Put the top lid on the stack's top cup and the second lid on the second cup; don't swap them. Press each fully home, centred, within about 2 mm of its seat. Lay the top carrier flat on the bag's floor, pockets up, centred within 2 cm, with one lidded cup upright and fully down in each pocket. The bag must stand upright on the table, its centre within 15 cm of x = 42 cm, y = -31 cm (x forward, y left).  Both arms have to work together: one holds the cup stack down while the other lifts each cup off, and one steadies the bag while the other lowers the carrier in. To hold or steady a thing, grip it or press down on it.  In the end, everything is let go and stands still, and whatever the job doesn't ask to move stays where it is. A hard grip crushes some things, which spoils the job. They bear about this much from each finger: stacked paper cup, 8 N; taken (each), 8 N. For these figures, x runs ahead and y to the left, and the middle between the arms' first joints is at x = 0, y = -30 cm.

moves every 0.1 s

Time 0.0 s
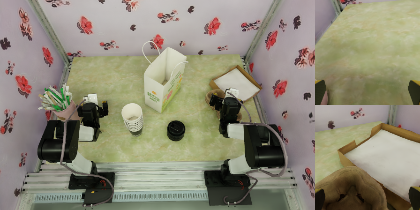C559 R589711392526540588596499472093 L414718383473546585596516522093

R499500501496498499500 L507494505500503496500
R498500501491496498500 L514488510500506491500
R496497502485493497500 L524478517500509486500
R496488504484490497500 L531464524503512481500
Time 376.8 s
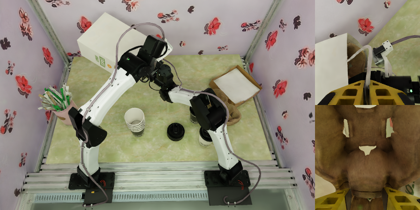C559 R471678423418483555486599509033 L495650401504560580567558453003

R494503500499489496500
R492504500499488495500
R490505501499489495500
R489505502499489496500 L500502498
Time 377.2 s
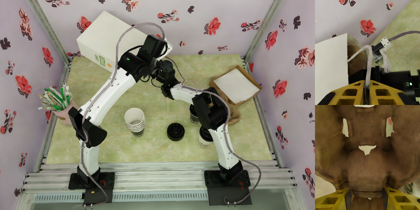C559 R471676424414486549488599507033 L495649402503559581567559455003

R489504504501491497500 L500502497
R491503505502493498500 L501503497
R493504504502495499500 L501503497497502500498
R494504503502496499500 L503504496497502500498
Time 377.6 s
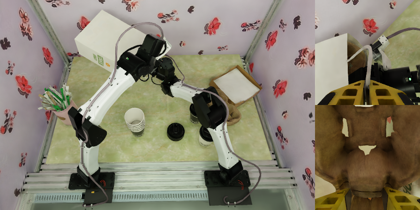C559 R469676425411486544488599507033 L493649403501558581567560456003

R495504503502497499500 L504503495497502499498
R495504503 L504503495497502499498
R495504503 L504503495497502499498
R496503504 L504503496498502499498
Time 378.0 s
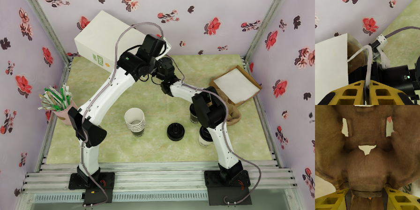C559 R469676425411487543488599506033 L493649402501559581567560456003

R497503503 L504502497
R499502503 L504501497
R500502502 L504500498
L504500498
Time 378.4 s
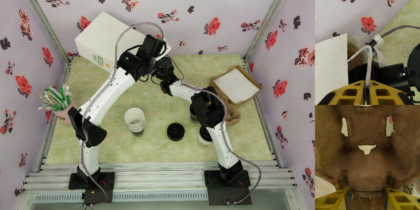C559 R468677425410487541489599506033 L493650402502560580566559454003

L503499499
L502499499
L502499499
L502499499
L502499500
L502499500
L502499500
L502499500
L502499500
L502499500
L502499500
hold
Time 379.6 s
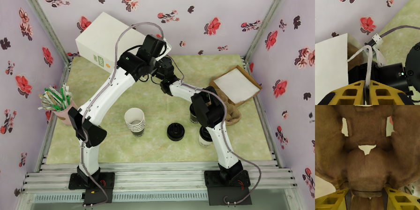C559 R468677425410487542489599507033 L494650402502560580567559454003

hold
hold
R500500500500500500514
hold
R500501500499500500496
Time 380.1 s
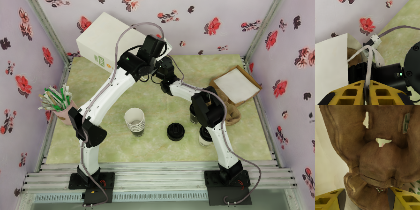C559 R468677426410486542488599508043 L495650401504560580567558453003

R499504499498500499495
R500500499499500500495 L492500503
R500498499 L490500504500497502498
R501498499 L491499504500497502498
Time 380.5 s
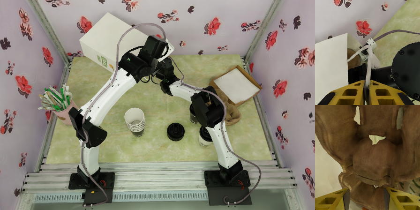C559 R468678426410487542489599506037 L496650401506560580567557452003

R501498499 L491499504500497502498
R501498499 L491499503
R501498499 L493499503
R501498499 L494499502
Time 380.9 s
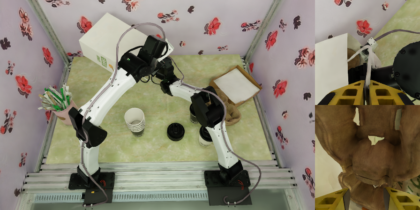C559 R468678426410488542489599506036 L496650401505560580567557452003

R501497499 L495499502
R501497499 L495499502
R501498499 L495499502
R501497499 L496500501
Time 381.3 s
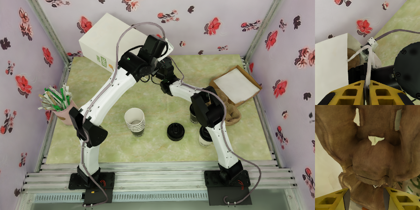C559 R468678426410488542489599506036 L496650401505561579567557452003

R501497499 L496499501
R501498499 L496500501
R501497499 L496500501
R501497500 L496499501
R501497500 L496499501
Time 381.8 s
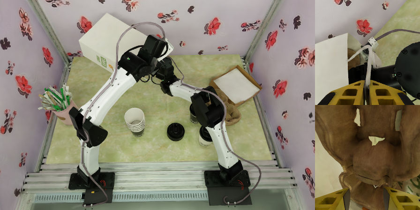C559 R468678426410488542489599506036 L496650401505561579567557452003

R500498500 L497499501
R500498499 L497499501
R500498499 L497500501
R501498500 L497500501
R500497500 L497500501
R500497500 L497500501
R500498499 L497500501
R500498499 L498500501
R500498499 L498500501
R500498499 L498500501
R500498500
R500498500
R500498500
R500498499
R505495495502500501500
R509492490504499502500
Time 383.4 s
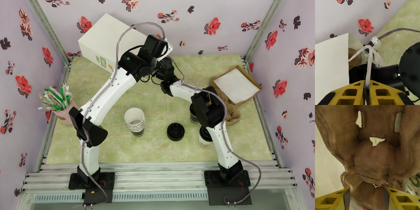C559 R469678425410487542489599506036 L495649401503560580567558453003

R517492484505498502500
R522492481505498502500
R531494479505497502500 L505501498499502498497
R536489476507496504505 L512502495498504495497
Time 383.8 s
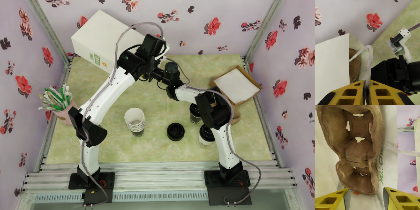C559 R477685421411492545492600502036 L491649403496558581565563458003

R526476476510495506505 L517503494498505493497
R524471473511494506500 L515503495498505493497
R525472470510494505500 L514503495497505494497
R525474470510494504500 L513504495497505494497
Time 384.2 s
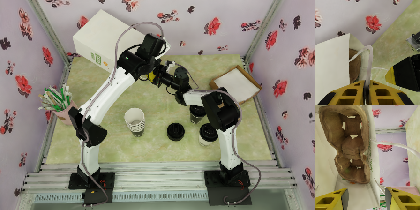C559 R487690416411495545494600499040 L492648403498558582566562457003

R525479473509494501500 L511505494497504495497
R525480478509494499500 L508505494497503497497
R527485479508495496500 L505506495497502499497
R523486481508495493500 L500506496497501501497
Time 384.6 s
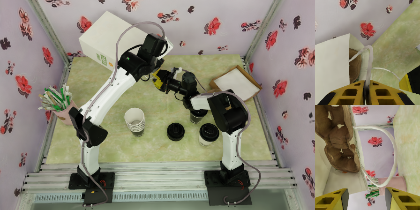C559 R495695410409501542499600495040 L496648402505558581568558455003

R519485483508495492500 L494507497497499502497
R516483485509495491500 L492507498498499503497
R515484486508495490500 L492507499498498504497
R517487483508494486508 L494507500498499504497
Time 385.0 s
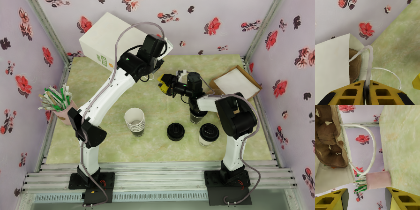C559 R503700405410516540514599493042 L496648401506558581568557454003

R520488480507492482508 L496506501498499503497
R522488476507490479510 L496512502497499502497
R523489474507489478506 L496518504496498501497
R523489474507487477509 L495526507495497499497
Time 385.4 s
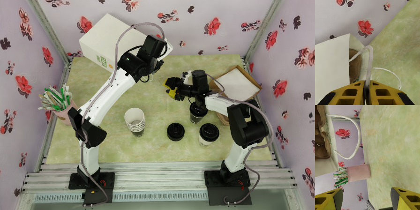C559 R511703397413538533537592493054 L495650401505560580567557453003

R523486476507486478506 L495532509494496497497
R523479479508486478508 L496533511494496495497
R524475479508486479505 L499528512496497492497
R525475481508486479508 L501527513498497490497
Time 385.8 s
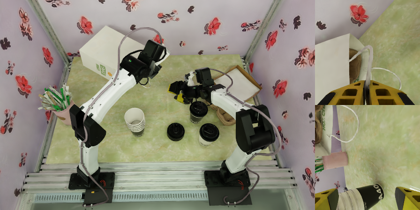C559 R518703390421558521559581499064 L493662403501567574569553451003

R527477484508487478506 L502529514498497489497
R529479487507488477508 L502527514499497488497
R529479488507488476505 L502523514501496487497
R529480490506488476515 L502522514502496487497
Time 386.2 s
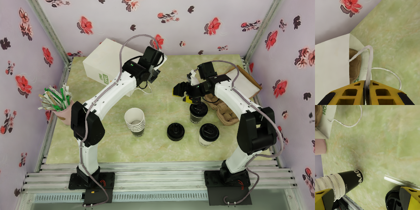C559 R526701384435575512576565508075 L491675406502571570574546451003

R529483492505488476513 L503522514502496487497
R530488493504488476508 L503520515502497487497
R531493495502489476500 L503519516502497487497
R532498495501489475500 L503517514502497488497
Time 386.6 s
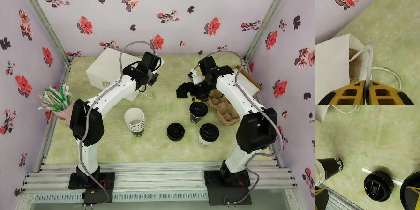C559 R533698381453588506587546519085 L490684409505572569579539453003

R531497497500489475500 L504516513502498490497
R531496497500488475500 L505513510503499492497
R530495498500488475500 L505511508503499494497
R530495498501488476500 L504509507502499495497
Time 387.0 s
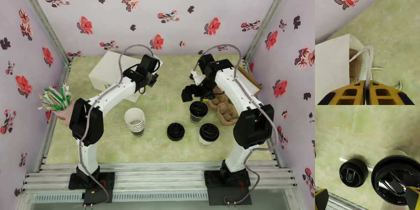C559 R542700378475597499593525529085 L490687410508571570582535455003

R527494498501489478500 L503509505501500497497
R520493500501490482500 L502510504
R514493502502491484500 L502509504
R511494504503492486500 L501509503
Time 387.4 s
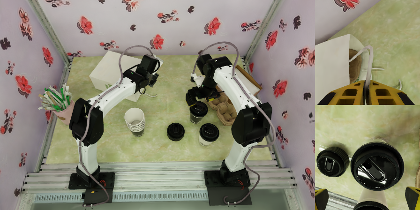C559 R548700376492600495592509537085 L490687410509570571583535456003

R510495505503492487500 L501509503
R507496506503494490500 L501509503
R504497506503495493500 L501509503
R501498505502496495500 L501509502
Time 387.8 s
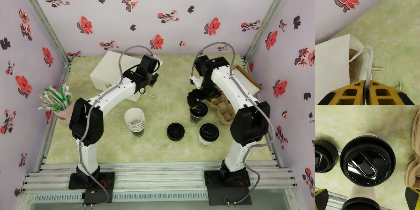C559 R550701375501600494590502543085 L490687411509569572583535456003

R499498504502497496500 L500509502
R498498504502498497500 L501508501
R498498504502499498500 L500508500
R498498504 L500508500
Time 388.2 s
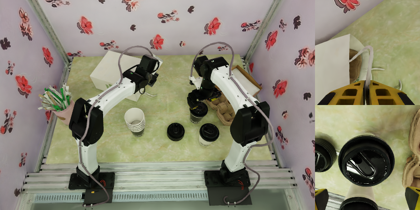C559 R551701375504600494589499545085 L490687411510569572583534456003

R498498504 L501508499
R498498504 L500508499
R498498504 L500508499
R498498504 L500507499
R498498504 L500507499
R499497504 L500507499
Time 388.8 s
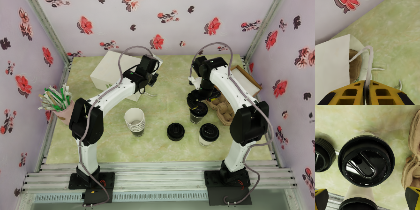C559 R550702375505600494589498546085 L490687411510569572583534456003

R499496504 L500507499
R499496504 L500507499
R499497503 L500507499
L500506499
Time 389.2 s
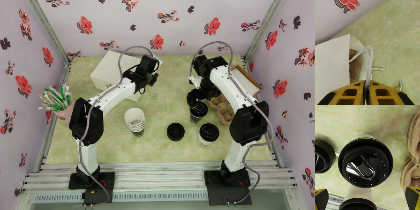C559 R550701376505600496589498546085 L490687411510569572583534456003

L500506499
L500506499
L500506499
L500506499
L500506499
L500506499
R497506508504500501500 L500506499
R494512515507501502500 L500506499
R495519511506500502500 L500506499
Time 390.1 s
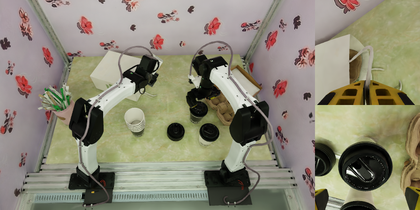C559 R550702378504600498589497545085 L490687411510568572583534456003

R498524504503500501500 L500506499
R500522498501500500500 L500506499
R500517499501500500500 L500506499
R499514500 L500506499
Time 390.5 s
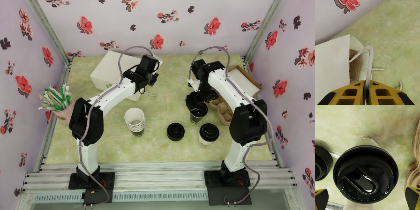C559 R550708377505600496589498545085 L490687411510568572583534456003

R499511500 L500506499
R500511499 L500506499
R500510499502499500500 L500506499
R501508499 L500506499
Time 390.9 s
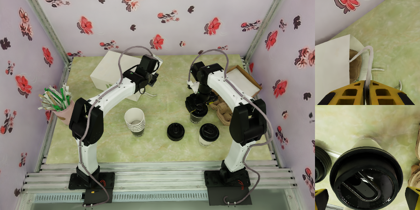C559 R550711376505600495589498545085 L490687412510568572583534456003

R501507498501500500500 L500506499
R501508497 L500506499
R501507497 L500506498
R501506497 L500506498
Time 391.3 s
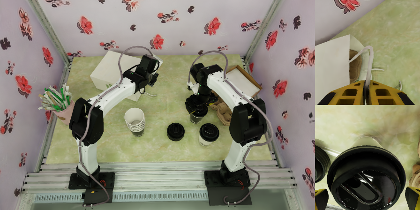C559 R550712376505600494589498545085 L490687412510568572583534457003

R501503499 L499506498
R500503500 L499506498
R500502500 L499506498
R500502499 L500506498
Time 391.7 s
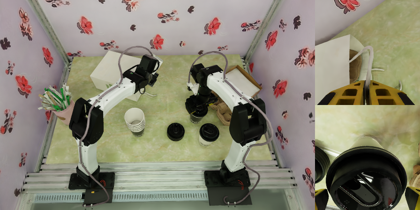C559 R550713375505600494589498545085 L490687412510568572583534457003

L499506498
L499506498
L499506498
L499506498
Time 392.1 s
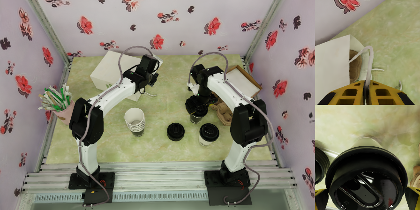C559 R550713375505600496589497545085 L490687412510568572583534457003

L499506498
L499506498
L499506498
L499506498
L499506498
R500499500499500500495 L499506498
R500500500499500500495 L499506498
R500500500499500500493 L499506498
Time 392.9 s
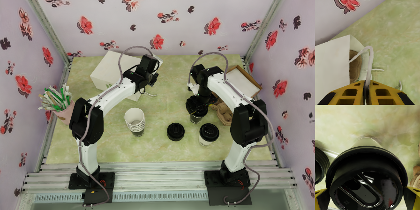C559 R550713375505600496589497545080 L490687412510568572583534457003

R500499500499500500495 L499506498
L499506498
L499506498
L499506498
L499506498
R500499500500500500495 L499506498
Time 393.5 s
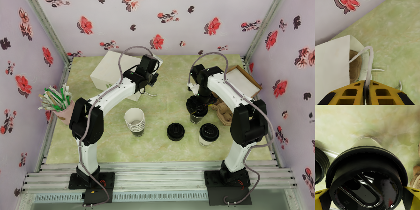C559 R550713375505600496589497545076 L490687412510568572583534457003

R500499500500500500495 L499506498
R500500500500500500495 L499506498
R500500500500500500495 L499506498
R500500500500500500495 L499506498
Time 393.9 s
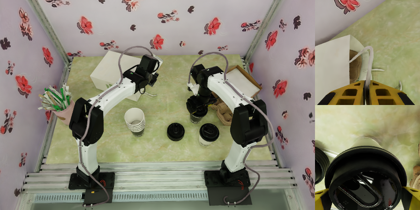C559 R550713375505600496589497545074 L490687412510568572584534457003

R500500500500500500506 L499506498
L499506498
L499506498
L499506498
L499506498
R500495500 L499506498
R500491500 L499506498
R500486500 L499506498
R501484499 L499506498
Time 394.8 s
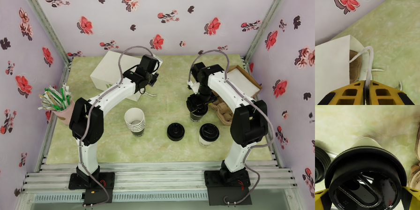C559 R550710376505600497589497545074 L490687412510568573584534457003

R501484498 L499506498
R501485497 L499506498
R502491496 L499506497
R502497496 L499506497
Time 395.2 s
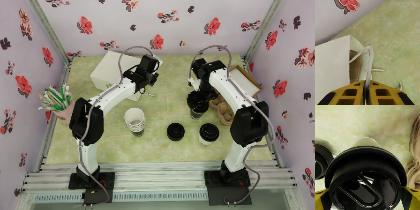C559 R550705376505600497589497545074 L490687412510568573584534457003

R501501496 L499506498
R501502497 L499506498
R500502499 L499506498
R500502499 L499506497
L499506497
L499506497
L499506497
L499506497
L499506497
L499506497
L499506497
L499506497
L499506497
R495499505501498504500 L499506497
R490497510503497508500 L499506497
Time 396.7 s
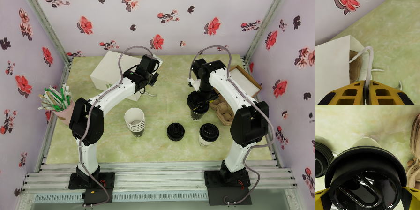C559 R550705376505600496589497545074 L490687412510568573584534457003

R485494515506496511500 L499506497
R481492520508495514500 L499506497
R478489529512495519500 L499506497
R477486537516495522500 L499506497
